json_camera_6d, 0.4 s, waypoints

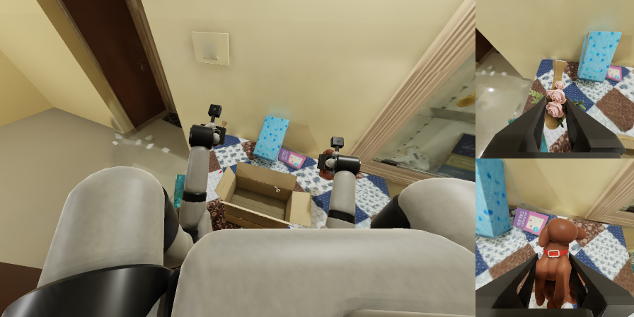R 421 18 700, 26 -2 97, 96 15 -25, 53. L -84 -110 655, 17 -18 97, 97 20 -13, 29. Base. Camera 746, 0 -70 -72
{"right": {"position": [0.421, 0.018, 0.700], "rotation": [0.138, -0.989, -0.060, 0.956, 0.149, -0.254], "gripper": 0.053}, "left": {"position": [-0.084, -0.110, 0.655], "rotation": [0.170, -0.963, -0.211, 0.971, 0.200, -0.131], "gripper": 0.029}, "base": [0.000, 0.000, 0.000]}

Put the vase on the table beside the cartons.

{"right": {"position": [0.421, 0.018, 0.700], "rotation": [0.139, -0.989, -0.060, 0.956, 0.149, -0.253], "gripper": 0.042}, "left": {"position": [-0.084, -0.110, 0.655], "rotation": [0.170, -0.963, -0.211, 0.971, 0.200, -0.131], "gripper": 0.022}, "base": [0.020, -0.002, 0.015]}
